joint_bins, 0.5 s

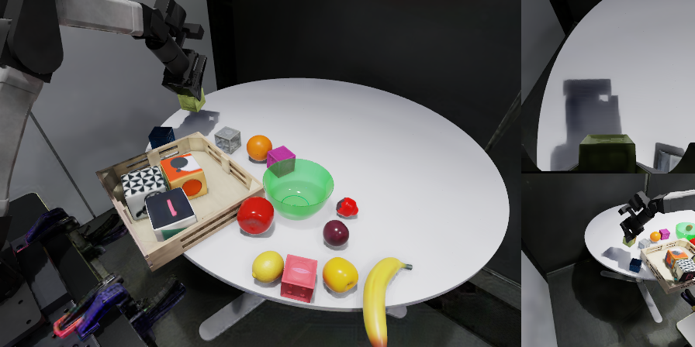R joints 23 135 116 -32 -1 -1, 532 226 134, 57 26 -78, 40 -91 -1, 51. Camera 126 -430 484, 55 52 -65, 68 -73 0

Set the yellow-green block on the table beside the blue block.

129 150 135 131 129 128 152
